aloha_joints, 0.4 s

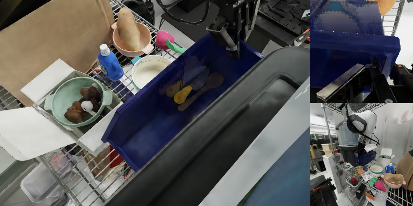R joints 9 26 -10 -112 46 130 -129, 615 91 194, 3 48 -87, -99 -7 -8, 15. Camera 938 208 546, -28 -35 -89, -76 65 -1
[0.163, 0.452, -0.180, -1.952, 0.798, 2.264, -2.245, 0.18]

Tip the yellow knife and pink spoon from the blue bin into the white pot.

[0.164, 0.224, -0.176, -2.279, 0.860, 2.352, -2.366, 0.00]
